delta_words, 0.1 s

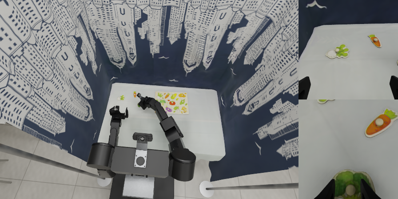R -62 1263 671, -55 75 37, 58 2 82, 31. L -218 1206 594, 8 33 94, 100 1 -9, 99. Camera 1294, 1 87 49, 100 -1 0

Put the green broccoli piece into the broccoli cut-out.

R right 3 down 11 tipnear 1 tipright 2 open 1
